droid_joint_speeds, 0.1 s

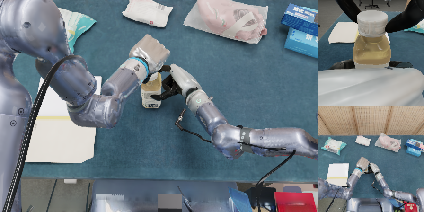R joints 54 -109 26 -81 -33 50 -11, 430 50 92, -3 91 -42, 100 4 1, 55, tips -11 89 125, -24 134 142, -30 75 97, -42 82 78, -56 78 66. L joints -110 -77 13 -111 -5 62 46, 431 58 171, -1 0 -100, 85 -53 0, 37, tips 4 91 121, 21 125 141, 26 80 93, 40 85 77, 55 82 65. Camera 22 16 845, 42 2 -91, 4 -100 0

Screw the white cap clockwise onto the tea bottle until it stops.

[0.00, 0.01, 0.01, 0.00, 0.01, 0.00, 0.00, 0.89, 0.000, 0.000, 0.000, 0.000, 0.000, 0.000, 0.000, 0.000, 0.000, 0.000, 0.000, 0.000, 0.000, 0.000, 0.000, 0.50, 0.23, 0.14, 0.14, 1.38, -0.32, -0.18, 1.00, 0.000, 0.000, 0.000, 0.000, 0.000, 0.000, 0.000, 0.000, 0.000, 0.000, 0.000, 0.000, 0.000, 0.000, 0.000]
